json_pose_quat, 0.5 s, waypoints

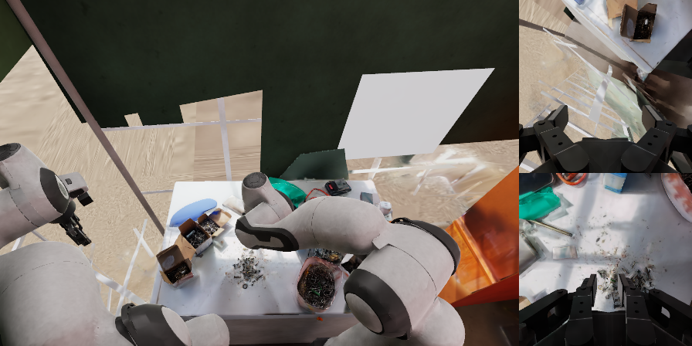R 394 25 168, -1 -6 -100, -95 -30 2, 26. L 300 549 388, 0 0 -100, -77 -64 0, 85. Camera -90 60 1120, 63 -3 -77, -3 -100 2
{"right": {"position": [0.394, 0.025, 0.168], "rotation": [0.028, 0.805, -0.592, 0.017], "gripper": 0.026}, "left": {"position": [0.300, 0.549, 0.388], "rotation": [0.002, 0.905, -0.426, -0.001], "gripper": 0.085}}

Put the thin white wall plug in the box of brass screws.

{"right": {"position": [0.439, -0.197, 0.185], "rotation": [0.027, 0.734, -0.678, 0.025]}}
